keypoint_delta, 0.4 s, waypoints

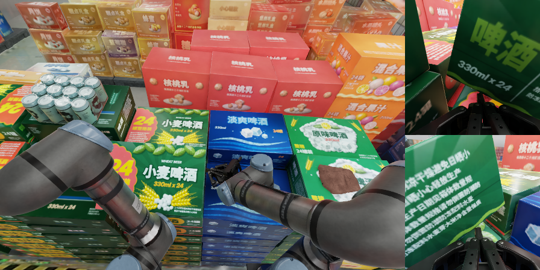R 40 804 513, -77 33 54, 57 -1 82, 0. L -374 807 543, 89 38 24, 26 1 -97, 0. Camera 1857, 2 74 67, 100 -2 0

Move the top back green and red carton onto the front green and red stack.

R497506499498498497498498498 L502508497502499494500499503
